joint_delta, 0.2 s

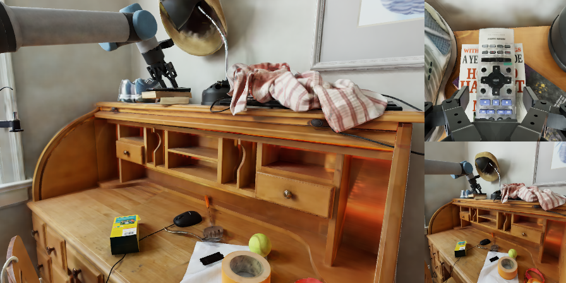R joints -182 -58 45 -110 -91 2, 831 103 495, 54 -4 -84, -8 -100 0, 66. Camera 153 -654 442, 78 61 -17, 62 -79 1

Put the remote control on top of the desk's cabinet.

R500494503503501500509
